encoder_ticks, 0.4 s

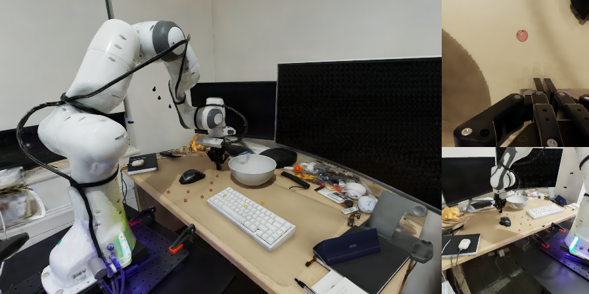R joints 4 35 2 -113 -4 147 3, 607 59 22, -1 -1 -100, -8 100 -1, 8. Camera -217 -560 503, 76 56 -34, 58 -81 -4
2095,2443,2066,765,2000,3725,2082,8

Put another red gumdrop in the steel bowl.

2032,2281,2063,741,2024,3593,1993,0
